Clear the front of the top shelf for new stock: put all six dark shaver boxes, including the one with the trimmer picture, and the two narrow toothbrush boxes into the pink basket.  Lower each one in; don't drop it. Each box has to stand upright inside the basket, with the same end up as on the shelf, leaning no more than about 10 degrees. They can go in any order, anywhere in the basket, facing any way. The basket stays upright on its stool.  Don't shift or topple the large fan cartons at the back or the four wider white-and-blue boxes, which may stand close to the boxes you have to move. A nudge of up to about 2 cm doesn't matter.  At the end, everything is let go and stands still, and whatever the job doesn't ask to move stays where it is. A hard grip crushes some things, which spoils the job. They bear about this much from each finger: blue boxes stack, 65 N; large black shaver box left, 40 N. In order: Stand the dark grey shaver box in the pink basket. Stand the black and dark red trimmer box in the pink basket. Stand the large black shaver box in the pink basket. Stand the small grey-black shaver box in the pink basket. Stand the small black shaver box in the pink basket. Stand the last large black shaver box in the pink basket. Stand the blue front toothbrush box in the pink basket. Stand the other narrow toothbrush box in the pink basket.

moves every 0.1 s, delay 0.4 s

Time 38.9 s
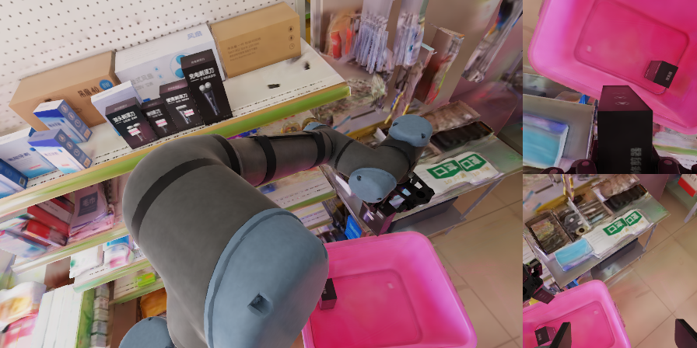C552 R609584296516587546595499470087 L558683344499600500411500454040

L503564432499521500490
L501549447499516500490
L499532464500511500490
L499519479500506500490
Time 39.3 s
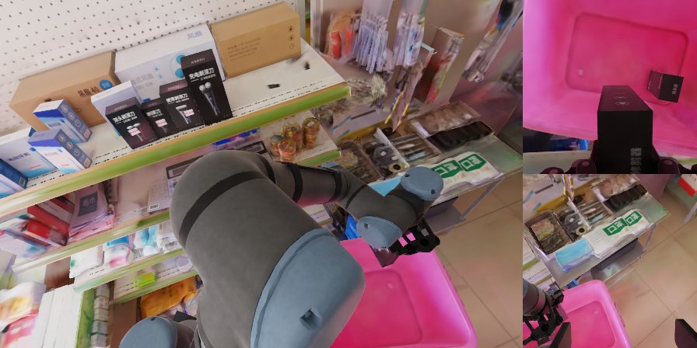C552 R609584296516587546595499470087 L563703326499600500404500474040

L499511489500503500490
L500506494
L500504497
L500502498
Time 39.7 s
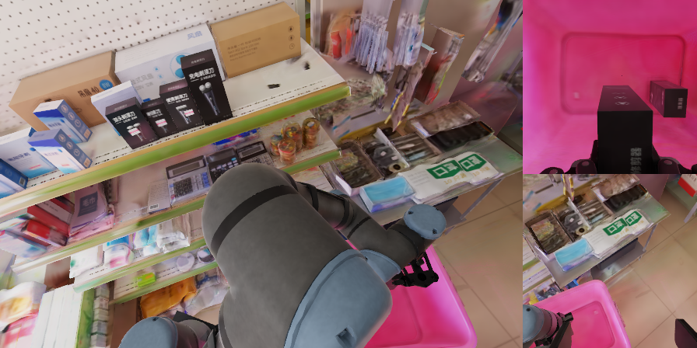C552 R609584296516587546595499470087 L564716313500600500401500488040

hold
hold
hold
hold
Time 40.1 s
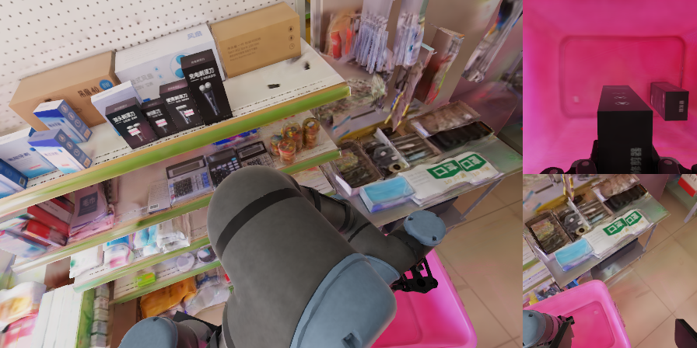C552 R609584296516587546595499470087 L564717311500600500401500490040

hold
L501505502
L503521508
L506545515
L508574524
L506603530
L501629532
L499606525
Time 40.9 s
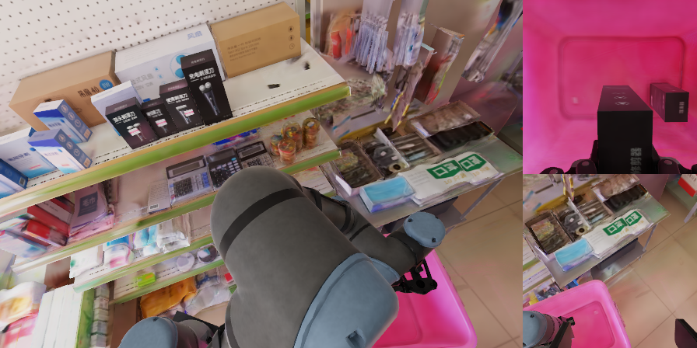C552 R609584296516587546595499470087 L564720311499600500401499490040

L491619522
L482629517
L484604512
L476614508
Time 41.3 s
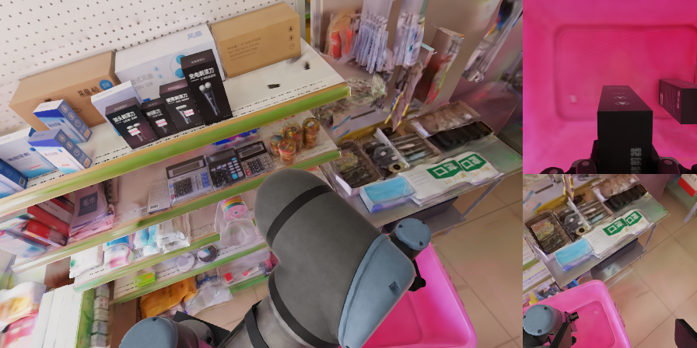C552 R609584296516587546595499470087 L565741317499600500401499490040

L470616503
L464618499
L463608495
L468585494
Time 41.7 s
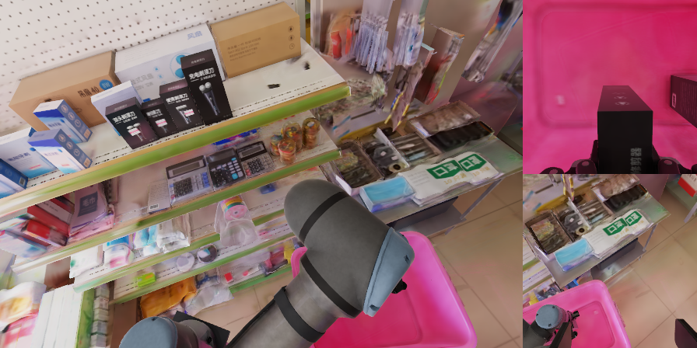C552 R609584296516587546595499470087 L563770321499600500401499490040

L478556495
L487533497
L493517499
L497508501
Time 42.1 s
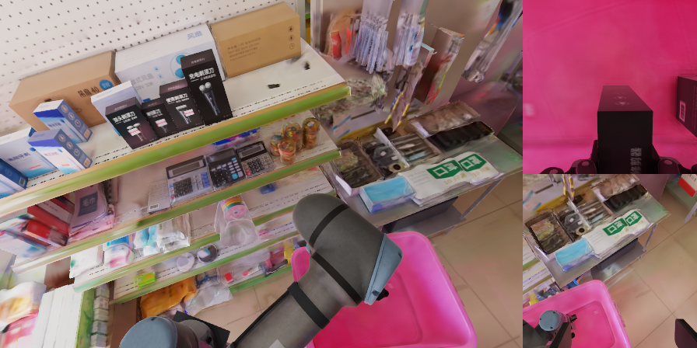C552 R609584296516587546595499470087 L555797321499600500401499490040

L499503501
hold
hold
hold
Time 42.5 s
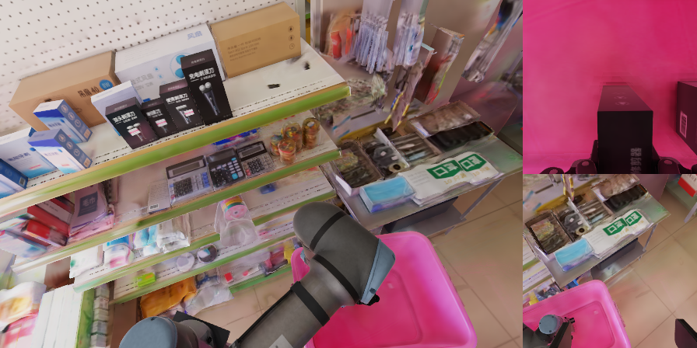C552 R609584296516587546595499470087 L551808320499600500401499490040

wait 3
L500500500500500500540
L500500500500500500540
L500500500500500500540
L500500500500500500540
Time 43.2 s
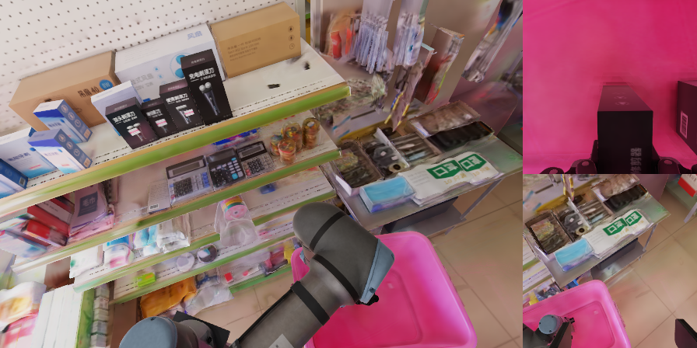C552 R609584296516587546595499470087 L550808320500600500401500490040

L500500500500500500540
L500500500500500500528
L500500500500500500514
L500500500500500500508
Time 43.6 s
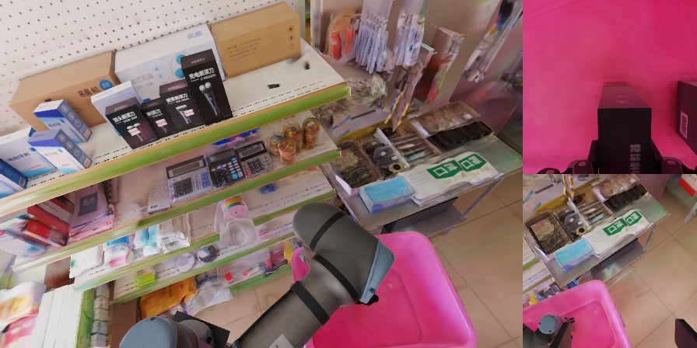C552 R609584296516587546595499470087 L551808320500600500401500490051

L500500500500500500505
hold
hold
hold
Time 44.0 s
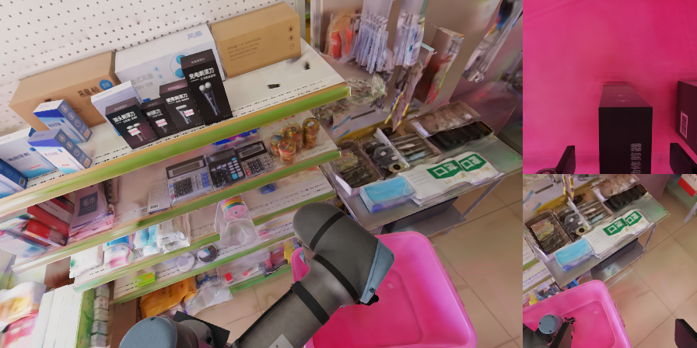C552 R609584296516587546595499470087 L551808320500600500401500490084

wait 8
L503491504
L511468512
L520434524
L526397533
L528366538
L521387530
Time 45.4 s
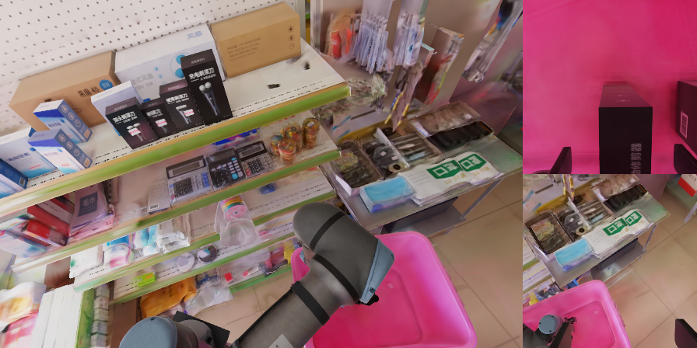C552 R609584296516587546595499470087 L551808321500600500401500490088

L516376527
L509376522
L504378517
L501398512
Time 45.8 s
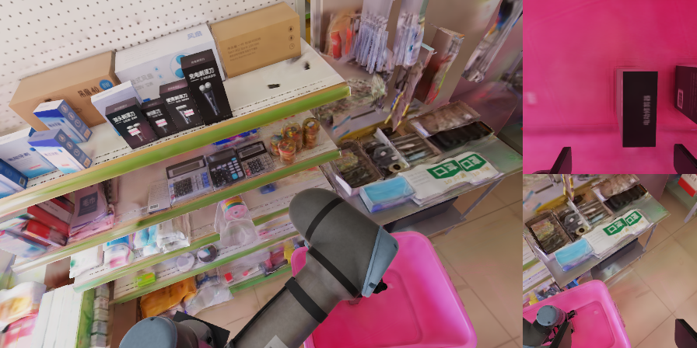C552 R609584296516587546595499470087 L557787328500600500401500490088

L499429507
L498457503
L498477501
L499489501
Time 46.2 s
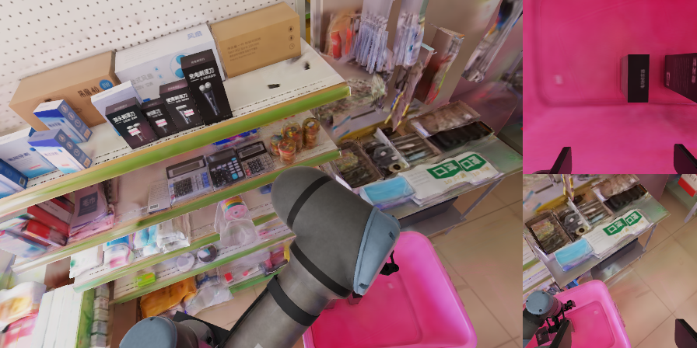C552 R609584296516587546595499470087 L560758334500600500401500490088

L499495500
L500497500
hold
hold
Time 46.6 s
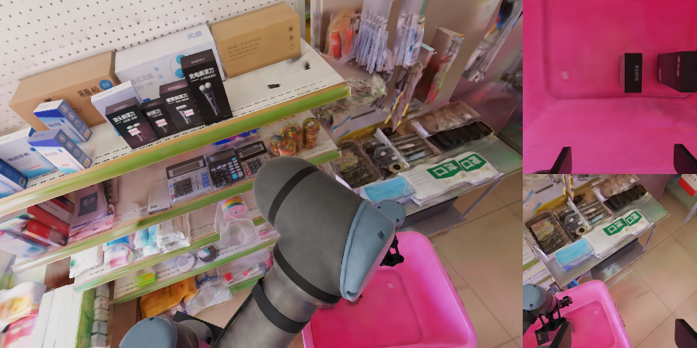C552 R609584296516587546595499470087 L560745335500600500401500490088

hold
hold
hold
L500498503
